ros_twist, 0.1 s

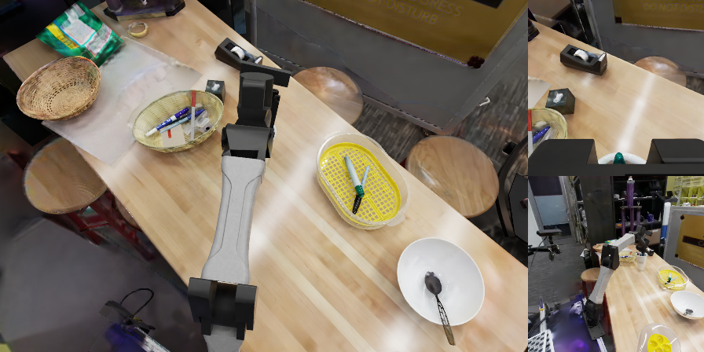R 539 239 139, 73 34 -59, 34 -93 -12, 11. Camera 157 0 786, 37 22 -90, 51 -86 0

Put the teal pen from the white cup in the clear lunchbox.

twist: {linear: {x: 0.011, y: -0.008, z: 0.172}, angular: {x: 0.18, y: -0.41, z: 0.01}}
gripper: {position: 0.005}
